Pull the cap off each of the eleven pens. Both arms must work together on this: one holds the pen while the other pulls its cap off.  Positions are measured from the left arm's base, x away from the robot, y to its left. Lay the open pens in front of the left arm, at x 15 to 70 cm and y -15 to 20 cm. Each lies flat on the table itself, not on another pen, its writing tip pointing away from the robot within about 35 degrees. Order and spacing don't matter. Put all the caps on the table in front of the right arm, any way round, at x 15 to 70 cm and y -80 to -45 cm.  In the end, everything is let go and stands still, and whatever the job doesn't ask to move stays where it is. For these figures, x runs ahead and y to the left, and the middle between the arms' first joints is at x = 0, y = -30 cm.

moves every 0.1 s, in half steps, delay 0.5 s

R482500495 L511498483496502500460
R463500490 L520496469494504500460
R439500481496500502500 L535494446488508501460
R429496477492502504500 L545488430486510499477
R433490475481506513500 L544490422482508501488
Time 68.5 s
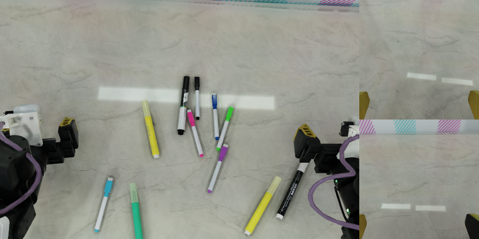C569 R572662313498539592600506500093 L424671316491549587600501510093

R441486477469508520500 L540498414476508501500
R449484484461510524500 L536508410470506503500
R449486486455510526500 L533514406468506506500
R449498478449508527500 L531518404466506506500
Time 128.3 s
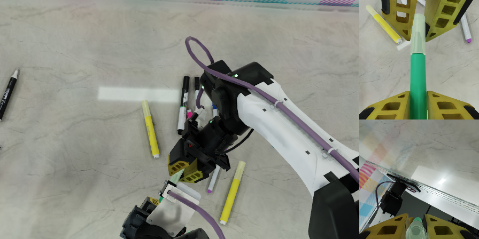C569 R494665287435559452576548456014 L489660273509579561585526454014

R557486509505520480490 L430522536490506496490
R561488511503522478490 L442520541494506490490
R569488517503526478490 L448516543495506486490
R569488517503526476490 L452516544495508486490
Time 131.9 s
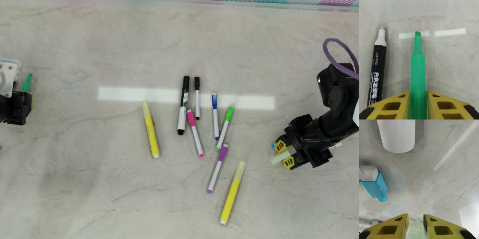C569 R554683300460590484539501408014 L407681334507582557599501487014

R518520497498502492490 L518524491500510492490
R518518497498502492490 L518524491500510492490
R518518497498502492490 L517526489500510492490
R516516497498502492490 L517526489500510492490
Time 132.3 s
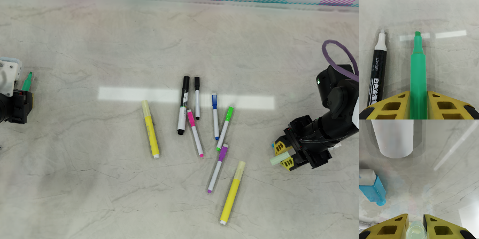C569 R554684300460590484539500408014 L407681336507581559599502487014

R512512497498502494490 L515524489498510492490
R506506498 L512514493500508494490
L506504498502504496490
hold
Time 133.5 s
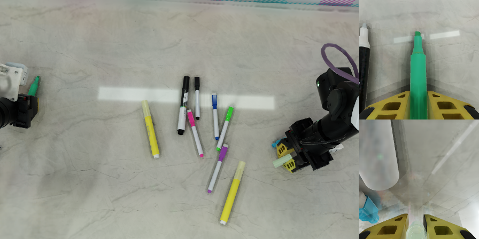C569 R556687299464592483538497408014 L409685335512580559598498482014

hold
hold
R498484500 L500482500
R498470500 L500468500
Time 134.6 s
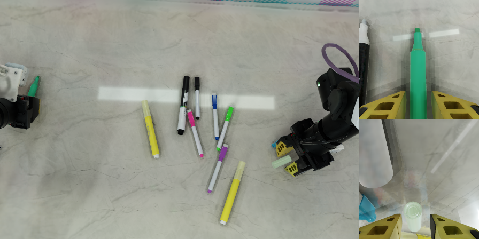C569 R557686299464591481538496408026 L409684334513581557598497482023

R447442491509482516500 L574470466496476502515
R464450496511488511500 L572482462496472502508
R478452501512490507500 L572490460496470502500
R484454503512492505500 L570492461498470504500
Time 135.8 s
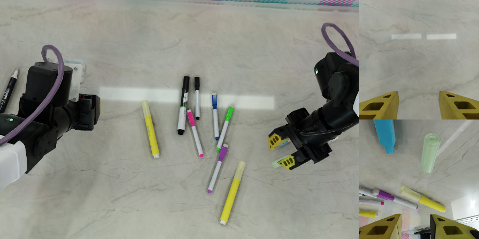C569 R548672299456587479546502411026 L447668326507581558600496494037

R502506500 L561510475500468508500
R502506502 L555518475500470508500
R502506502 L545518478502472510500
R502506502 L529518483502474510500
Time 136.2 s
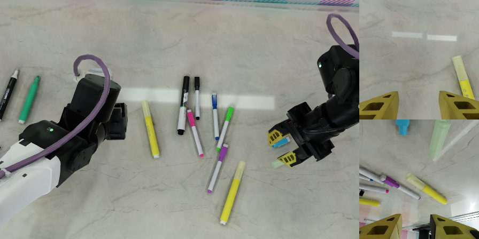C569 R546667299454587482548507412026 L461666321502581559600496502037

R500506502 L515518489504478510500
R500506502 L506518494504480510500
R502506502 L502516496504484510500
R502506502 L504514496506486510500
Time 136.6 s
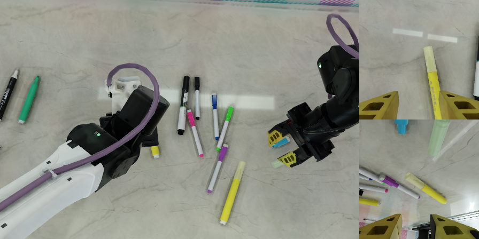C569 R546667299454587482548507413026 L474669317498582558599495510037

R500506502 L504508496506488510500
R500506500 L504504498506490508500
R500506500 L502504502506490508500
R500506502 L500504504508490508500
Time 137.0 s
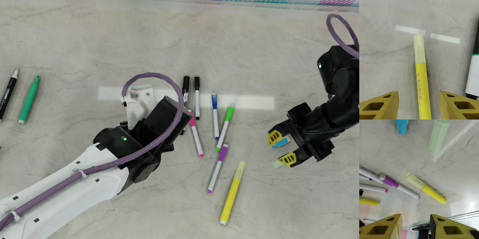C569 R546667299454587482548507413026 L479674315494582557598496517037

R500506500 L502508504508492508500
R500504500 L502502504508492508500
L502498504508494508500
L500492506510494507500
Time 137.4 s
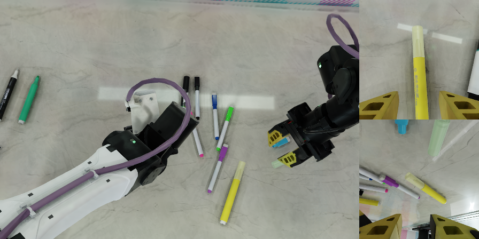C569 R546667299454587482548507413026 L480677313492583556598497520037

L500490508510494507500
L502490506510494507500
L502490506510494506500
L502492506508496506500
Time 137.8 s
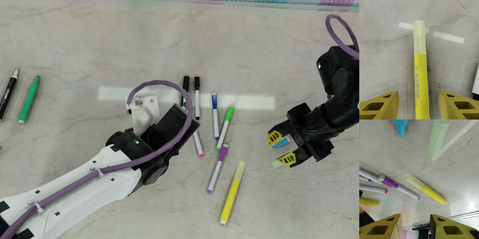C569 R546667299454587481548506413026 L480679313490583555598497521037

L498494506506496504500
L496496506
L496498502
hold
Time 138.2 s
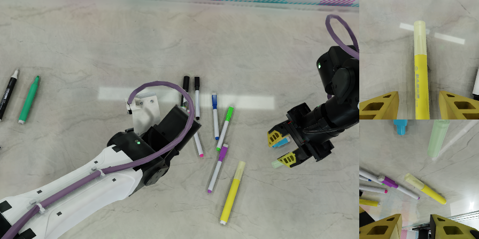C569 R546667299454587481548506413026 L480679313489582556598498522037

hold
hold
L502512500
L502522500
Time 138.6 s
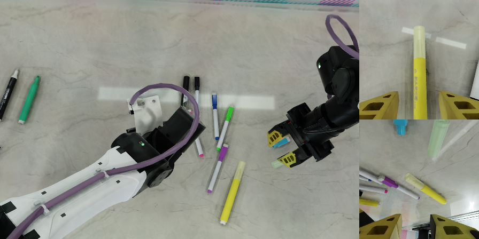C569 R546667299454587481548506413026 L480678314487580558597499523037

L502524500
L502526500
L500524500
L500526498
L498528496
L496526494
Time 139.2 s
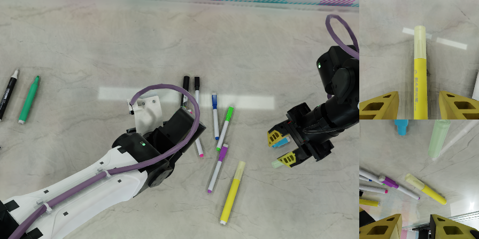C569 R546667299454587481548507413026 L480679314486580558597500524037

L494526492
L494528490
L491526488
L489526489
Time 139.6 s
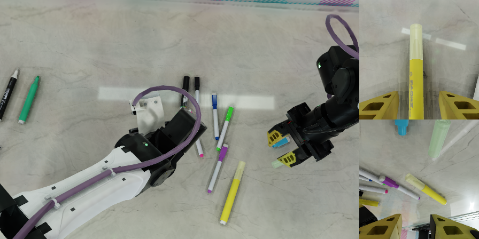C569 R546667299454587481548507413026 L481681315487580559597499524037

L489522487494502504500
L489520487
L489520487
L489518487
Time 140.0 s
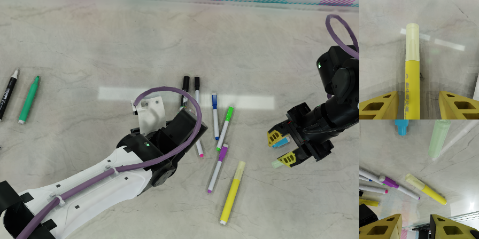C569 R546667299454587481548507413026 L482683316487579560597498524037

L491516488
L494512492
L498506496
L498504498
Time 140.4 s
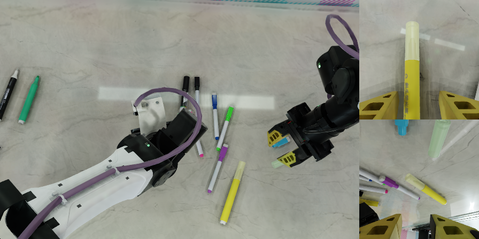C569 R546667299454587481548507413026 L482683315487579559597498524037

L498504498
L498504496
L498504496498500500463
L498504496498500500463
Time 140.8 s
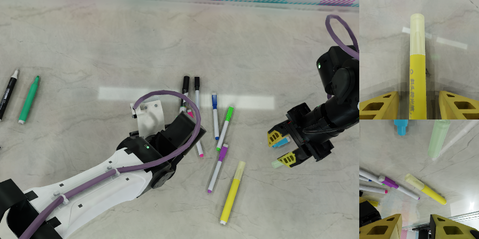C569 R546667299454587481548506413026 L480685314486580558597500524037

L498504494498500500485
L498504496498500500487
L498504496498500500487
L498504496498500500487
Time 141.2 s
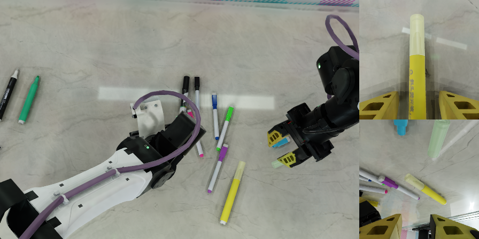C569 R546667299454587481548506413026 L481685315486580559597499524026

L498490496
L498476496
L500450490
L503422488498502500490
R492500502502498502516 L511404477500516508490
R482500505502494506516 L525388473507528514490
R462498510505488512508 L537388470511540515490
R443496513507480520500 L536396468513544519490
R429494520509474526500 L526412467515544523490
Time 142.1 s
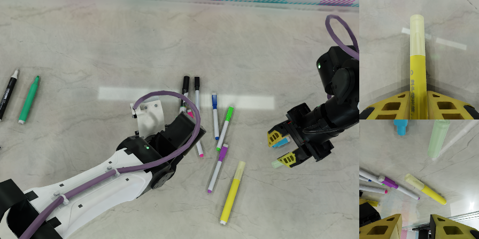C569 R546667299454587481548506413026 L480685314486580558597500524014

R425490526514470531500 L516428463515544527490
R427486526516470533500 L514438461515544529490
R429484520514470535500 L518438463515544529490
R429484514514468535500 L522436465517544527490
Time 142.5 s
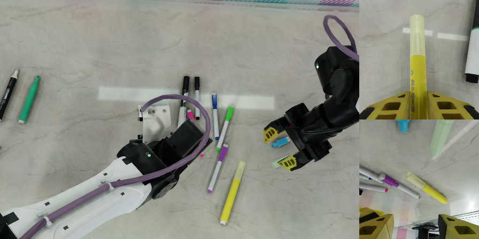C569 R544668299453586480549507413041 L484676308489580558599507509014

R428484510514468535500 L524436465519544523490
R426484502512468535500 L526440463519542523490
R426484498510468536500 L530440464519542521490
R425486490510468534500 L536438466521542517490
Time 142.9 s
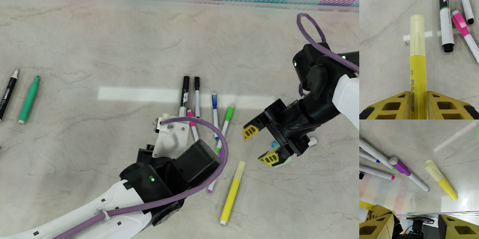C569 R534668302445581477559517421041 L488672301493578562597521485014

R431486485508472532500 L532440468521538513490
R445486487505478526500 L527440483518528507490
R455486486505484522500 L526440493518520501490
R461488488503488518500 L522442499518512497490
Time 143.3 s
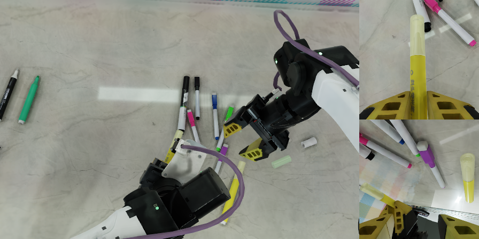C569 R523668304438573473566531431041 L491670292496577564586535463014

R465490486503490514500 L520444499516510495490
R469494487503492512500 L518444501516506491490
R473496487502494510500 L514446507513502489490
R477498489502496508500 L512446509513500489490
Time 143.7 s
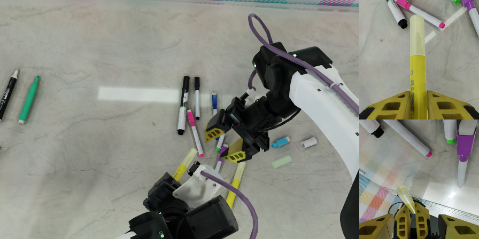C569 R514668301433567467570541441041 L495669285500576566572546447014

R477496489502496508500 L513448511513500487490
R480492491504498508500 L513448511513498487490
R480488493504498508500 L513448511513498487490
R482486493504500506500 L512454509513498487490
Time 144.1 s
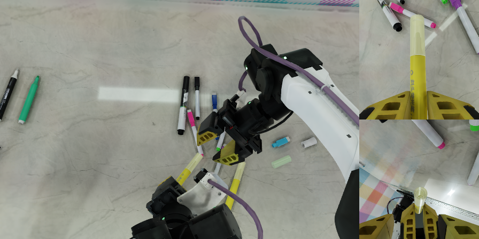C569 R510667300432564465570544444041 L497669283502575566566549443014

R482478499504500508500 L512468509510498492490
R486476499504500508500 L510482506506500494490
R488472501504500508500 L506492506
R488474501504500506500 L506494504
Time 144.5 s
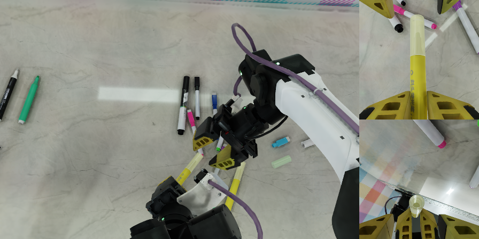C569 R508670297432563463571544445041 L497667284502574567566549444014

R488474501504500506500 L504496504
R488474501504500506500 L504496502
R490474500504500506500 L502498502
R492476502506500506500
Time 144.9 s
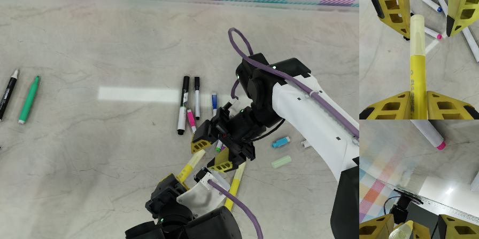C569 R507671297432563463571544445041 L498663284505571571568549446014

R496480504504502504500
R498488504
hold
hold
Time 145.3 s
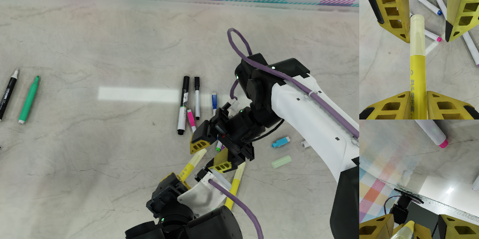C569 R507670296431562463571545445041 L498662285505570571569549446014

R500504500
R500504500
R500504500
hold
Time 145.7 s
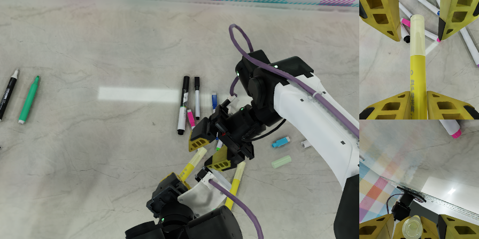C569 R506667297430562464569548446041 L498662285505570571569549446014

hold
hold
hold
hold
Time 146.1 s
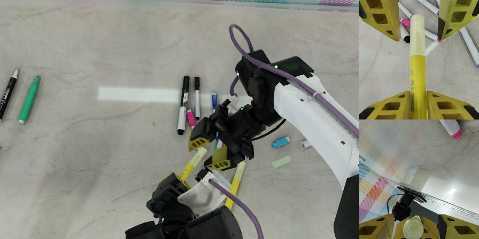C569 R506667297430562465569548446041 L498662285506570571569549446014

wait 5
R502502500500500500460
R502504500500500500460
R502502500500500500482
R502504498500498498488
R502504498500498498488
R502504498500500498488
R510500507 L492502492498498506490
R519498513502502500490 L483504485494498510490
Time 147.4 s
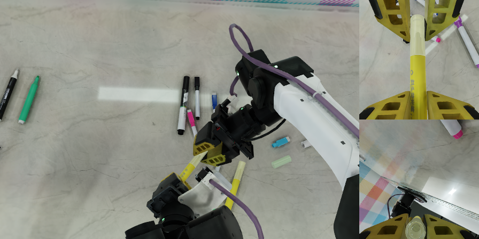C569 R506667297429562465569548446014 L498662285506570571568549446014

R529496525508504498490 L469506478491498518490
R536494530514506495490 L458510468489498527490
R546494544520506493490 L450514460488498533490
R557492555528508491490 L442520453484500539490
R569496551525512487490 L421524474486496533490
R576498540521514483490 L402526499487492525490
R565492511511514481490 L397522527490488508490
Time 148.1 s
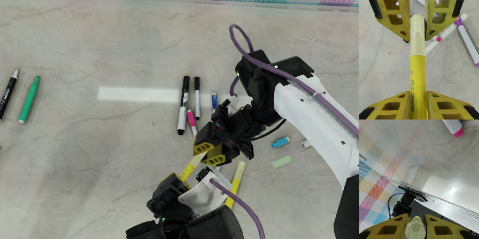C569 R506666297429561464568548445014 L498662284505571570568549445014

R556490495505514480490 L394526541490486502490
R554492491501518478490 L408530545490488496490
R558494493499522478490 L422530544490492491490
R562496497497524476490 L430530543489492487490
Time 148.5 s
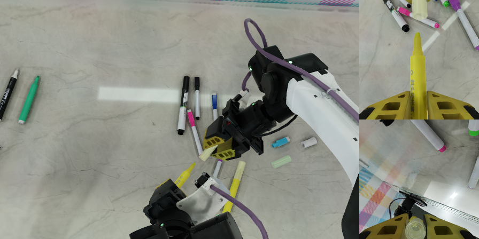C569 R513667301430564470567547443014 L495662281500574567564552443014

R562496497497526476490 L432528543489492485490
R560498497497526474490 L436528543489494483490
R560498495495526474490 L438530543489494483490
R560498497495526474490 L438532541489494481490
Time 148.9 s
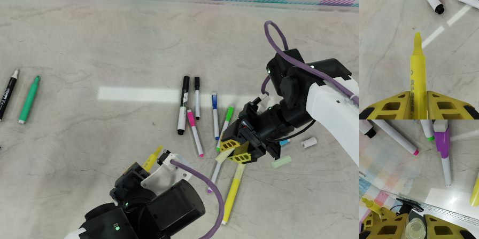C569 R520668299434570474568541439014 L479661290494575566571549450014

R560500495495526474490 L442532541491494478490
R562502493493526472490 L442530541491494478490
R562502491493526472490 L446528541491494476490
R562506493493526472490 L446528543491494476490
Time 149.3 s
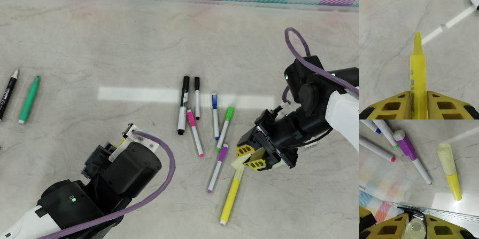C569 R529669296439576478564531430014 L467661299495577564580542456014

R562510489493526472490 L448528543491496476490
R562514491493526472490 L452530546491496476490
R562516491495526472490 L455530552491496474490
R560522493495524472490 L457530558491496474490
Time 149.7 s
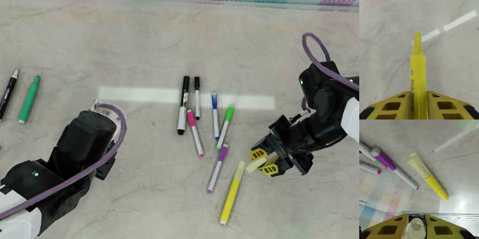C569 R537670294445581480558520421014 L454662309497578562587532463014

R556526495495524472490 L457530560493496474490
R550532498497520476490 L457536558493496474490
R544536500499518478490 L457544556493496474490
R536536504501514484490 L461558552493496476490
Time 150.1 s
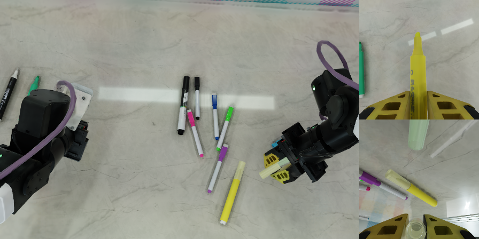C569 R545672291452586480551509414014 L442663316500579561593522471014

R528534509503510488490 L466564548493498476490
R523524511504506490490 L484558533495502480490
R520524509504504492490 L493558524497504484490
R518524507502504492490 L501558518497504488490
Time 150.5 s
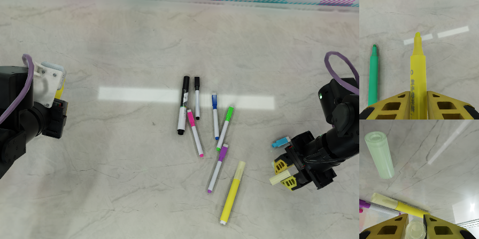C569 R551677288459589480543500410014 L431664326503580560597512479014

R518526503500504494490 L503562516497504488490
R516522503498504494490 L500560510496504490490
R516522503498504494490 L502556506496504492490
R516522503498504494490 L504554502496504492490
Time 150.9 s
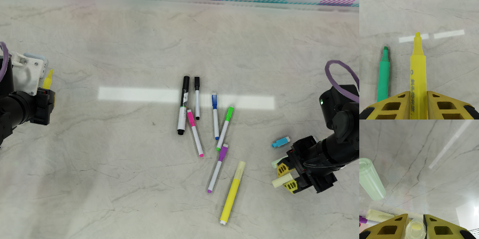C569 R554681288461590482540499408014 L423670332506581559599504484014

R516524501496504494490 L508556498496504492490
R516526499496504494490 L508560494494504492490
R516524499494504494490 L506560490492504494490
R516526497494504494490 L505566484490504494490
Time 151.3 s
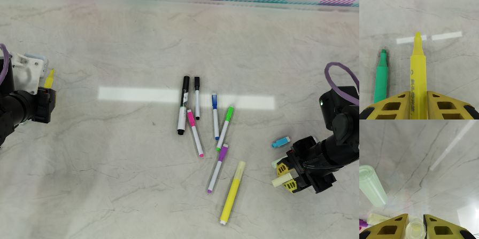C569 R554683288461591484540501408014 L422675335508580560599502484014

R516526497494504494490 L505568482490504494490
R514524499494504494490 L505566480490504494490
R514522497494504494490 L505562478488504495490
R514520497494504494490 L505560476488504495490
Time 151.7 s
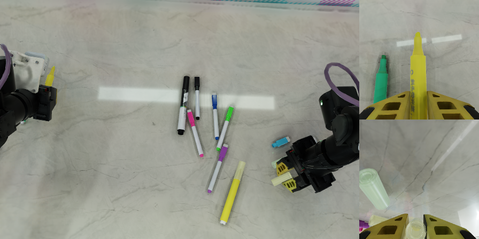C569 R554683289461591485540502408014 L422676337509578562599502484014

R514518499496504494490 L505558476488504495490
R516518497494504494490 L505558476488504495490
R516518497494504494490 L505558476488504495490
R514514497496504494490 L505550476488504495490
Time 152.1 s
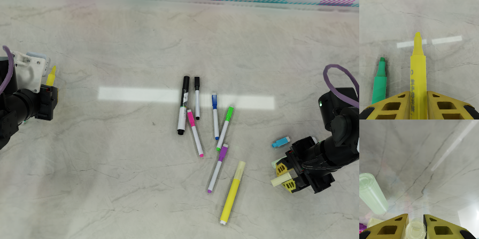C569 R554684289461591485540501408014 L422677338509578562599502484014

R510508498498502494490 L505528486492502496490
R504504500 L504506498
hold
hold
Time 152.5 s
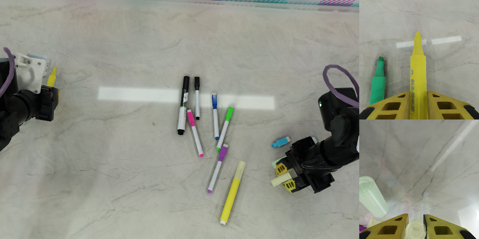C569 R554685289461591484539501408014 L422679337509578562599501483014

hold
hold
R500500500500500500514 L500498502500500500514
R498500500500500500514 L500498502500500500509
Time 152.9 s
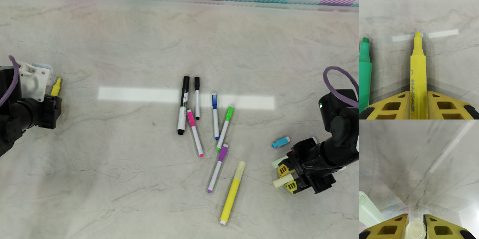C569 R556687289463592483538498407014 L423685334511581558598499482014

R498500500500500500512 L500498502500500500507
hold
hold
hold
hold
